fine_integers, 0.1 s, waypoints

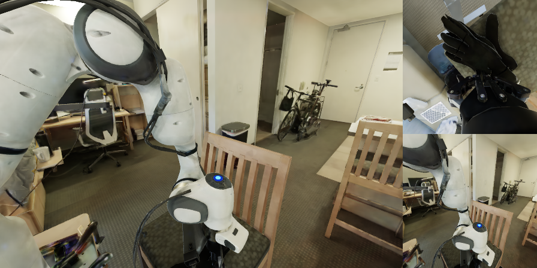R 417 -155 55, -3 2 -100, 53 85 0, 9. Camera 162 -405 658, 61 71 -34, 75 -66 -3
41730,-15543,5544,-8601,-29841,-225,894

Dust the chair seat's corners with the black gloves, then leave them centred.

47647,-16174,5846,-11150,-29291,-10,27
